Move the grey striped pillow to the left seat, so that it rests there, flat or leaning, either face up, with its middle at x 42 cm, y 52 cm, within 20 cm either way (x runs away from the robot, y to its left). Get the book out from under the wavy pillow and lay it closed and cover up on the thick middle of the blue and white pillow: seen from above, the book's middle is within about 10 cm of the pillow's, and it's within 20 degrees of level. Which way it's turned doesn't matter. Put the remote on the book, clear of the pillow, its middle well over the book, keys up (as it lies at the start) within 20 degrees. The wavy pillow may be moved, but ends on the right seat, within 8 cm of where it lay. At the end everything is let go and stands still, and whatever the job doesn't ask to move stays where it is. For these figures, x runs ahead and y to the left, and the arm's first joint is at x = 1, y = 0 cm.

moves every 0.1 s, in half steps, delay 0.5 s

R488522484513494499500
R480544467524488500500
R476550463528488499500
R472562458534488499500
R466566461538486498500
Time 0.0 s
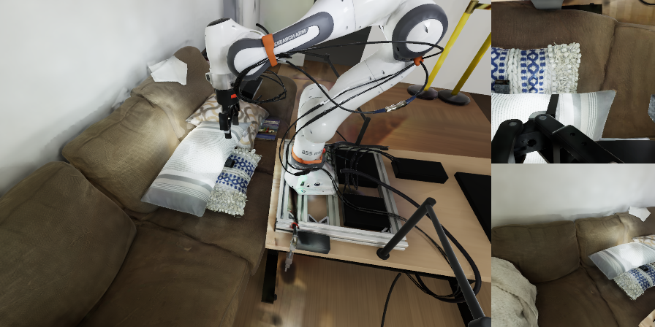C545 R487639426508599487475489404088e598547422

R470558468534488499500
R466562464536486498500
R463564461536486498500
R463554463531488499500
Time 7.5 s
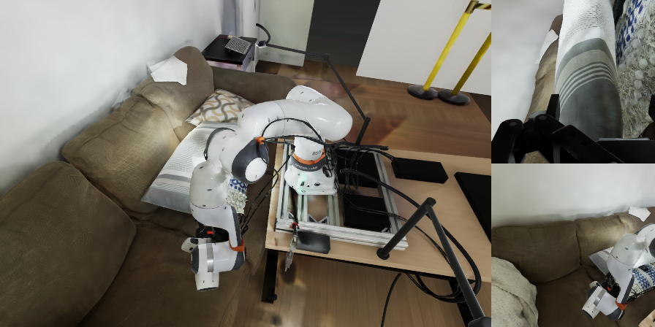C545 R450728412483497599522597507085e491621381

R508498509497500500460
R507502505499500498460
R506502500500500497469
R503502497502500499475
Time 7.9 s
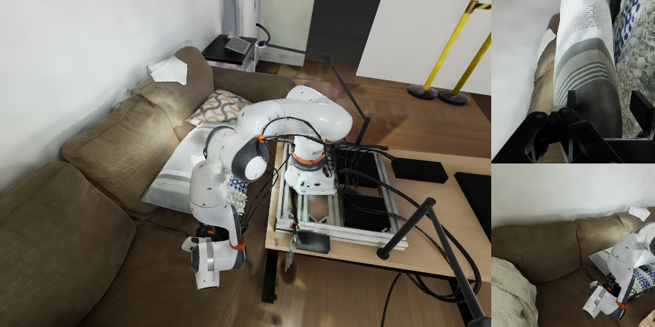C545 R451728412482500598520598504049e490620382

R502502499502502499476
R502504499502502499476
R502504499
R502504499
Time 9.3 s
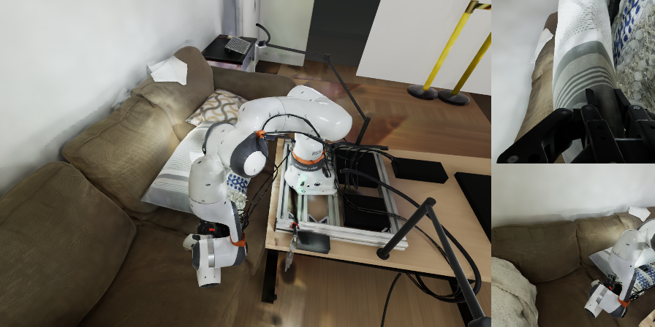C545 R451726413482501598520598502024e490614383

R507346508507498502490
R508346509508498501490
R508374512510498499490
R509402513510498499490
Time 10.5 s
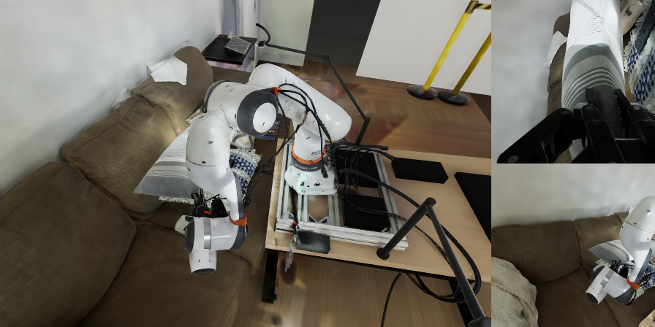C545 R451696412483505598521598498023e494586388

R499498496
R499504496
R500506497
R500508500
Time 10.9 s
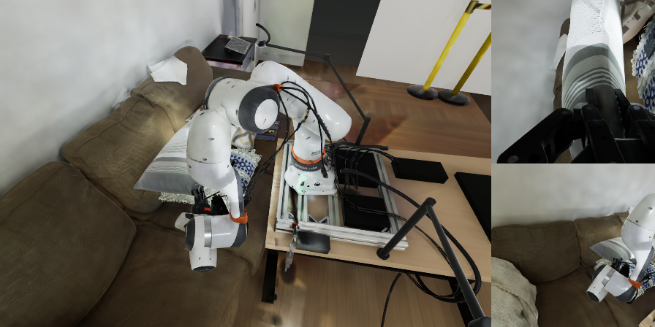C545 R452690413483502599520598502023e495584388

R498508501
R498508501
R500508500
R500508500
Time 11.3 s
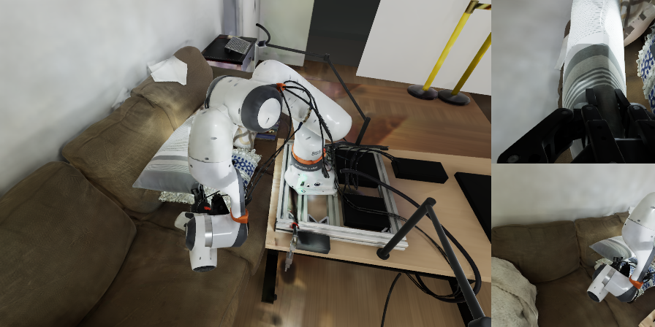C545 R452689413482501598520598503023e496584387

R499506498
R499506498
R497504497
R497504497
R497502497
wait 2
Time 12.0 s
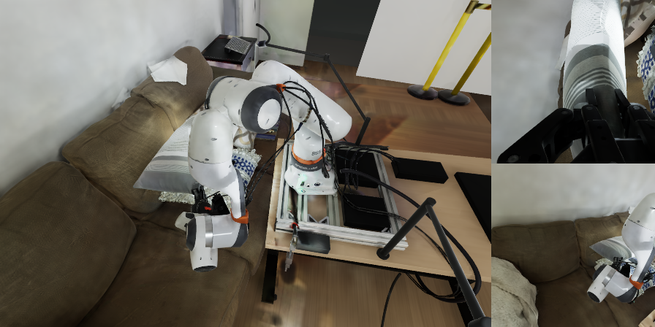C545 R452690413483500598520598503023e496584387

hold
hold
hold
hold
R512494474500496500490
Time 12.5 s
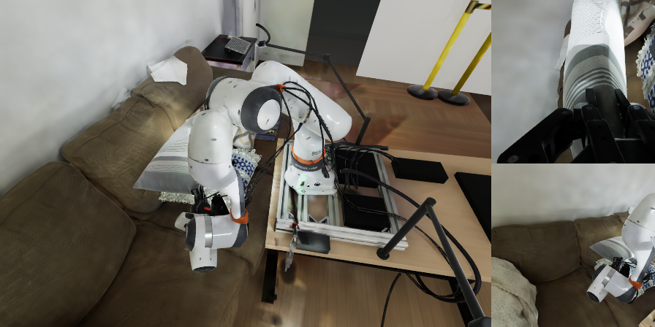C545 R452690413483501598520598503023e496584387

R522488446500492500490
R532480421500488503490
R530476431500490503490
R530470428502488506490
R532466430502488506490
R535462424502488506490
R528466441502492506490
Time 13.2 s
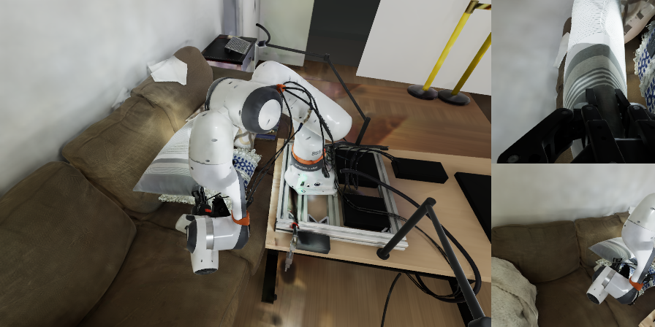C545 R453690408480502598521598502023e497584385

R530466437501490507490
R531464433501490507490
R535462424501488507490
R530466440501492507490
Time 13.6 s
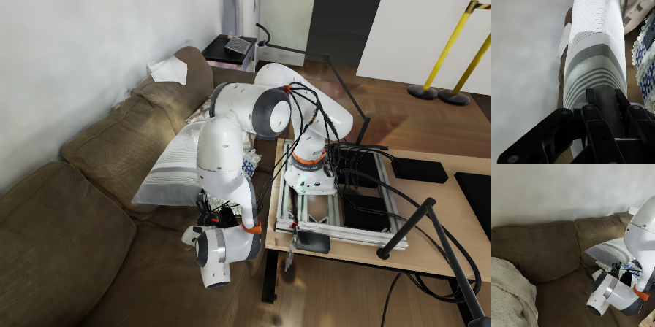C545 R458689397474502597521598504023e501584381

R533468437501490507490
R536468434501490507490
R542468426499488508490
R534472441501490507490
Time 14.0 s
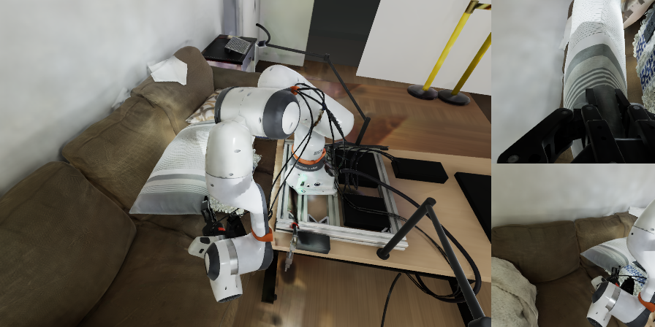C545 R462686386469502595520598505023e505584376

R540476439501488507490
R543480436501486507490
R550480430499484508490
R541484443501488507490
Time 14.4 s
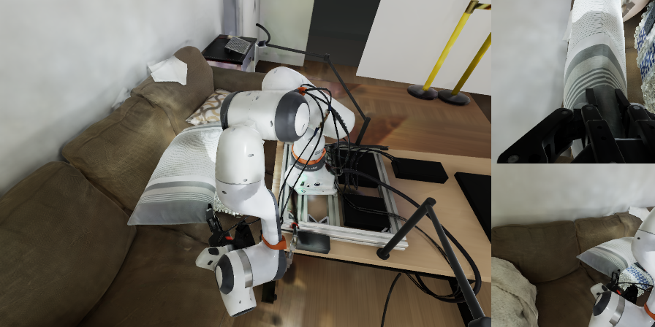C545 R467683376463502593518598505023e509584372

R546488444499486508490
R549490441499482508490
R557494434499480508490
R546492449499482508490
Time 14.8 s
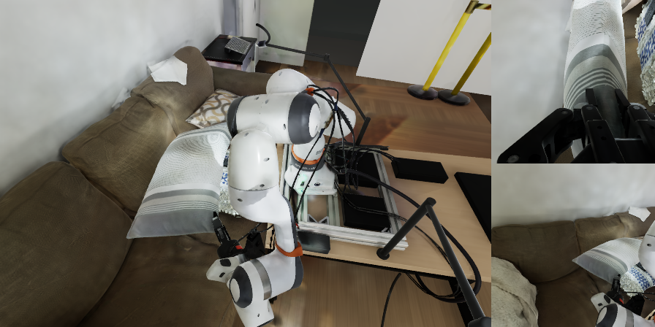C545 R473681366457502590517598506023e514583369

R549494447499480508490
R550498445499478508490
R558500439499476508490
R544498451499480508490
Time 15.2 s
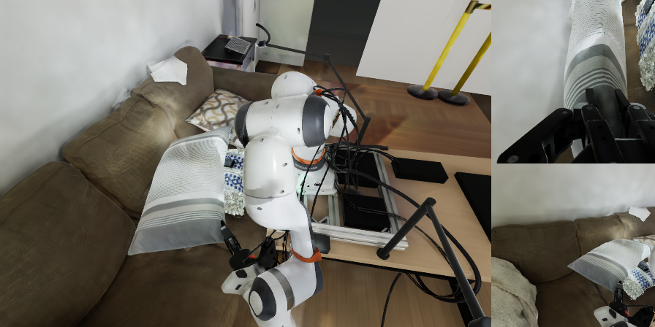C545 R480681357449503586515599506023e519584365

R545502445499476511490
R544506441499474511490
R550512432498470513490
R540508446498476510490
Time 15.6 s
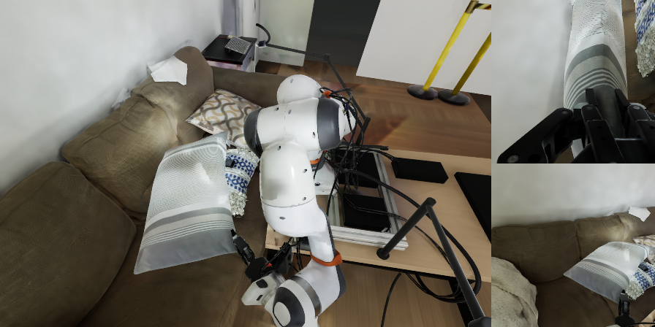C545 R489681349441504581514599506023e525585361

R541514443498476510490
R540520439497474508490
R543526431497472508490
R534520444497478508490
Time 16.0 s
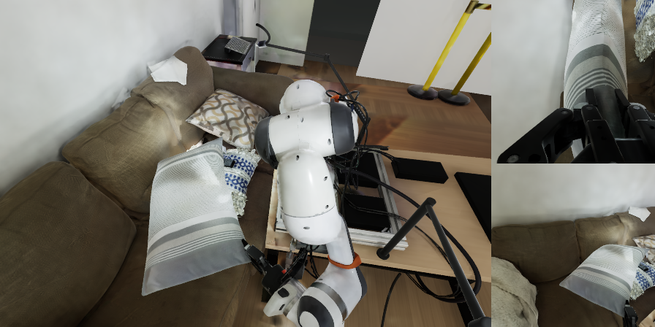C545 R497683341432503573511599506023e531587358

R532530443497478508490
R528538438495476507490
R529548430492472507490
R521540442494478505490
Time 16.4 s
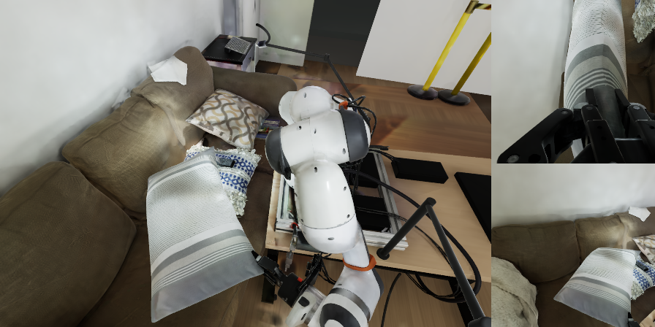C545 R504687333424503565510599506023e537591354

R521550442494476505490
R518560442493474504490
R517570435491470502490
R512558447493476504490
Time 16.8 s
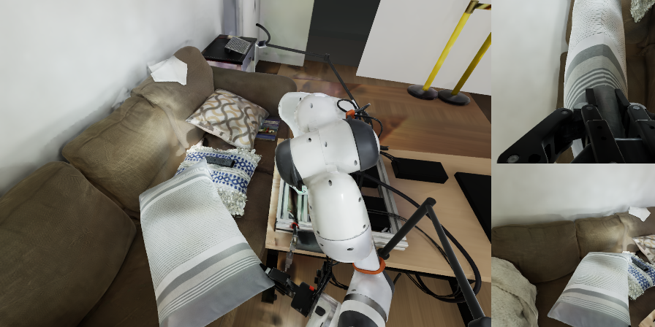C545 R510692325417503556508600505023e542596351

R509564452493480504490
R507570457493484504490
R504568459494488502490
R504580465494490502490
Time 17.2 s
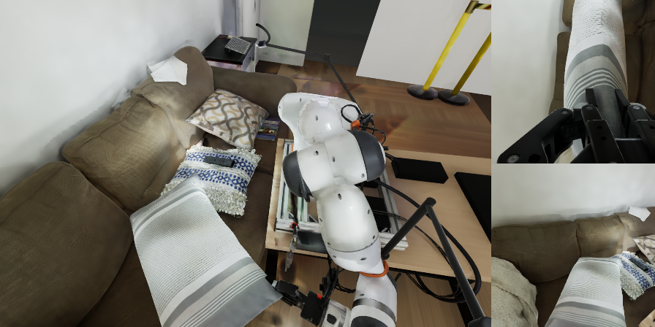C545 R514700318412504546507600504023e546602349

R502588469494492502490
R499574474497494503490
R497578479497494503490
R496584480497496503490
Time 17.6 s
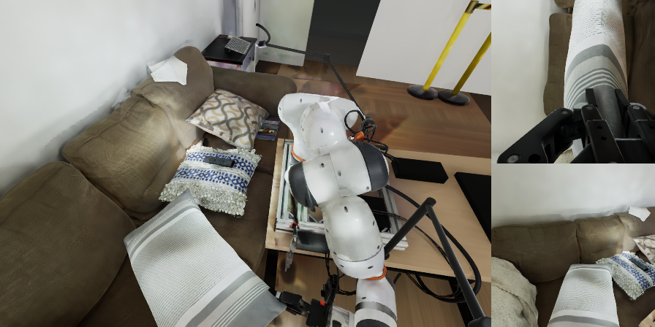C545 R516710314408506540508600503023e550610347

R496570480497494503490
R496578477496494501490
R496584477497494500490
R496570477498494501490
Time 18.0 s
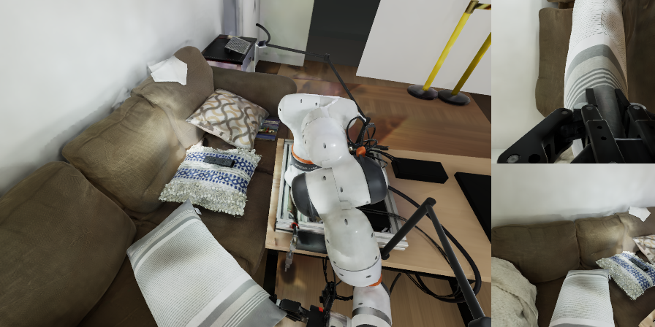C545 R517721313408507539508600502023e553620347

R494568478496494493514
R493572480494494484506
R491576481490494477536e498508501
R491584481489494470530e492496499
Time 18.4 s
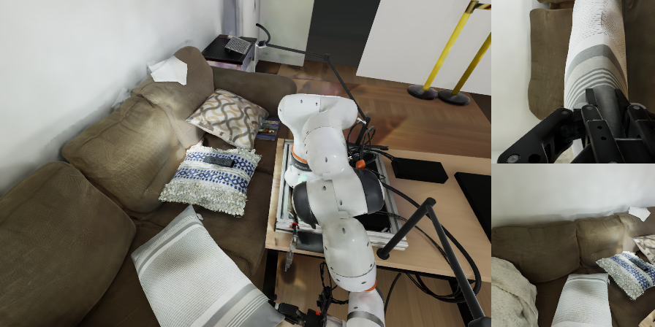C545 R517732313408508539508600501023e555629347

R495586486488496468540
R501584489488498465540
R530560482488498465539
R557538477488498465530
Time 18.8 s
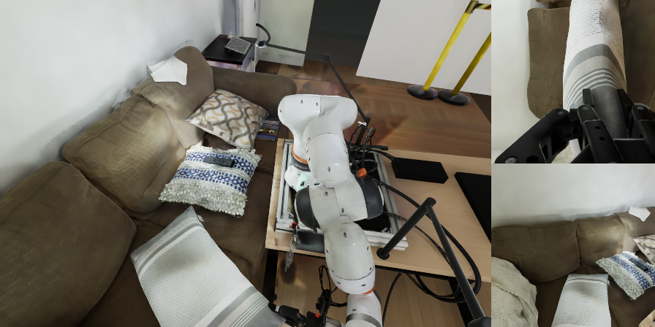C545 R517738312408508538508600499032e558635348

R568522475491498468522
R587508469489498467513
R594500465489498467505e519440491
R586500467489498470500e519442491
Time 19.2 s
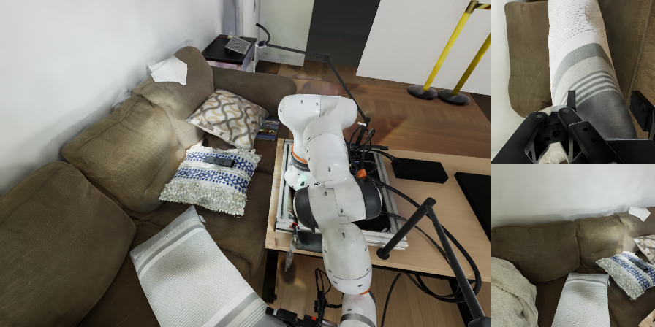C545 R516746310409518536518598495066e557635348

R568472472486496462500
R548446476482494455500
R513412491477494446500
R484384509473496441500
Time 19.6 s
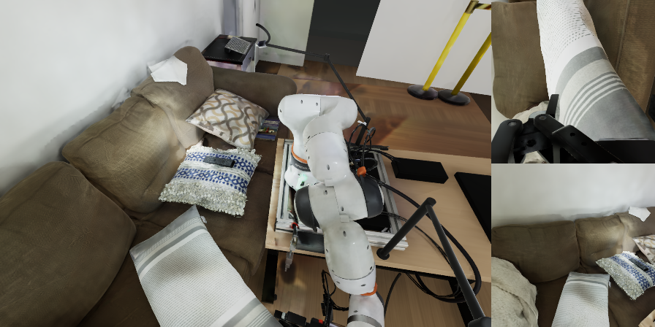C545 R525745306411527537526596492088e558631348

R463364524470498441500
R458356540469498440500
R461354547468496443500
R470354550468494443500
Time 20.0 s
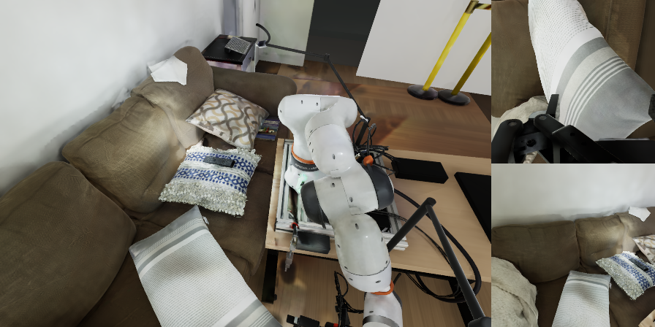C545 R533738300415540533538591487088e555617348

R490398543479492457500
R508442536485492471500e492390582
R527482524491490481500e511440543
R540508513492492485500
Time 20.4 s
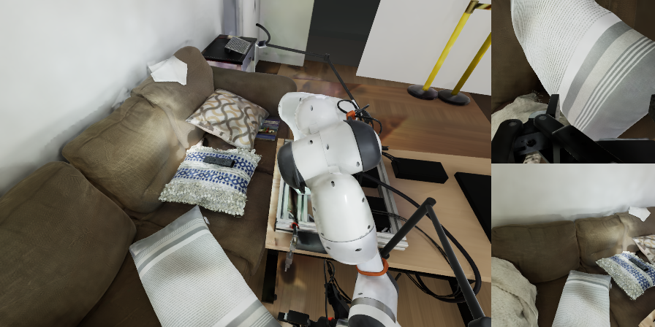C545 R524717299428563528558577474088e539589355

R537514502494492487500
R530514495494494487500
R522508492492496488500
R516502488492496491500
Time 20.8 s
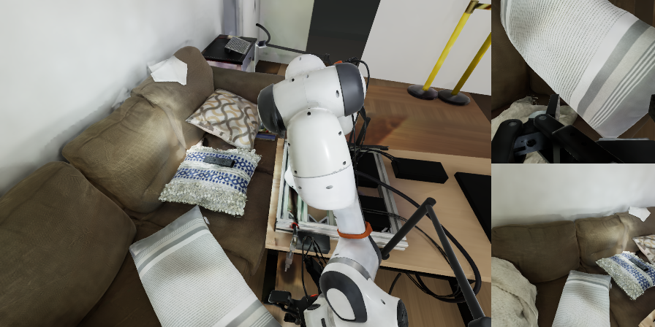C545 R518702304437574523567567469088e531570368

R512498489495498494500
R508498493
R506500495
R503502497
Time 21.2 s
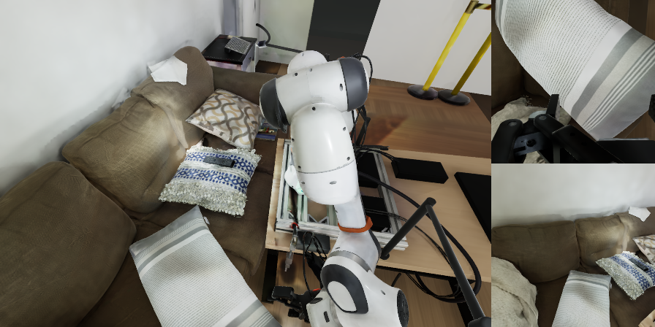C545 R521704306439576521570565470088e532567369

R502504499
R500504500
R499504498
hold
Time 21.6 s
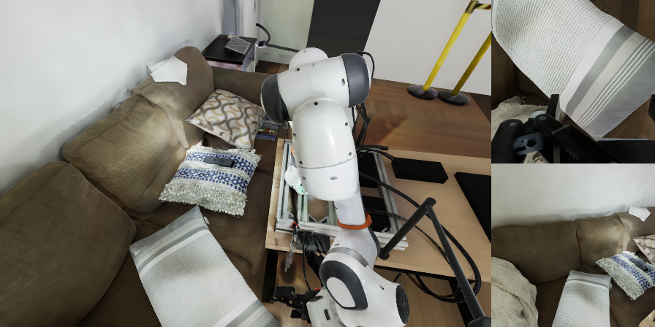C545 R522703305440578519572562469088e533566370

hold
R502504499
R502504499
R502504499
R502504499
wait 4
R499500496
R499498496
hold
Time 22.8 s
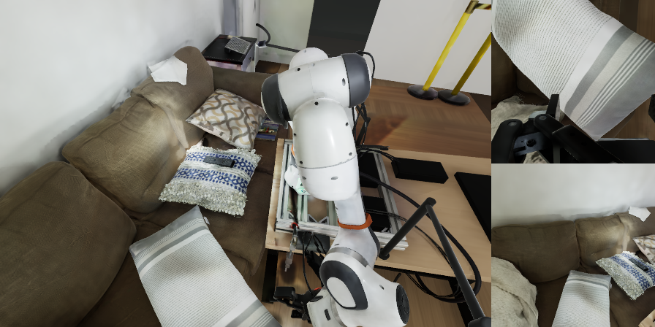C545 R522704305440578519572562469088e533566370

hold
hold
hold
hold
R495502507e498500501
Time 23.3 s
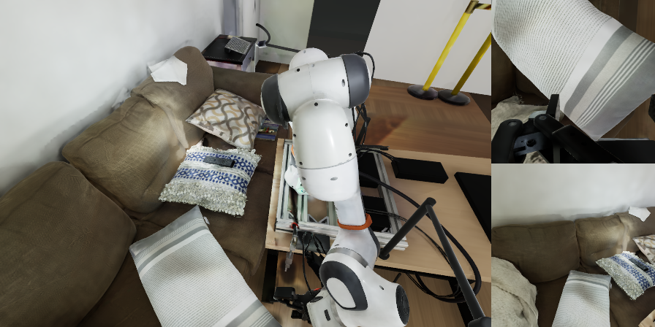C545 R522704305441578519572562469088e533566370

R482508521507504496500e491500505
R460518546513512491500e481500509
R433528575518520484500e469498516
R408538602523526477500e457498524
R395546626523534469500e445496532
R389550650522540462500e438494541
R391548670520546456500e434492549
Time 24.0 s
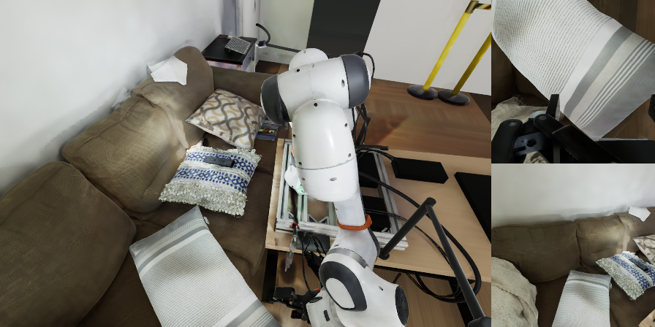C545 R521705307442578522572562469088e531567370

R393544684513552451500e432488559
R396538691505558451500e433484569
R400530696496564453500e437480579
R404522701486568457500e442476588
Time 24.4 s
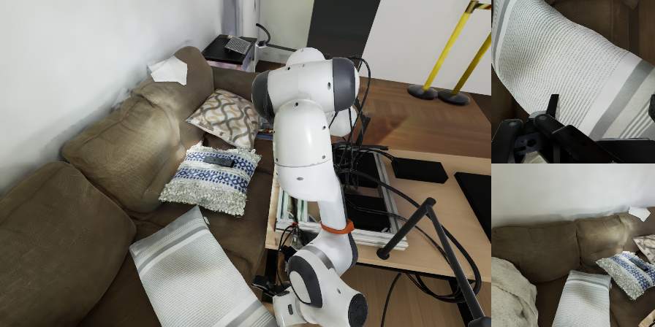C545 R506711323458580541574557465088e525567373

R407514704478572463500e448472596
R409506709471574473500e455470603
R412500715464574483500e462468608
R417494724462576496500e470466611
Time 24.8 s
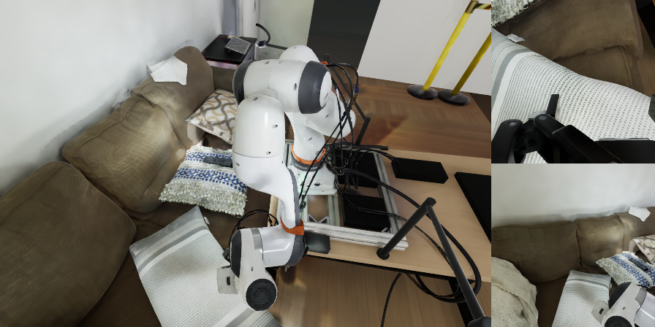C545 R488719350494583555573541446088e514568381

R425488733463574506500e480466613
R437482744468574515500e488466611
R453476751473570524500e497466609
R473470755480568528500e506466604
